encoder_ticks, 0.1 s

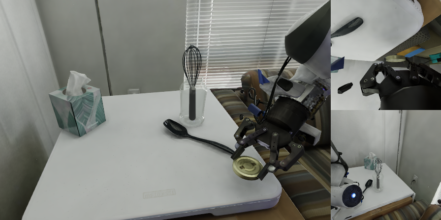R joints -63 54 50 -136 32 157 -138, 464 96 75, 10 79 -61, -99 12 0, 65. Camera 316 465 432, 65 -57 -51, -67 -74 -1
1332,2666,2613,501,2417,3839,482,65

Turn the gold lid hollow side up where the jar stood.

1311,2670,2626,488,2428,3843,473,26
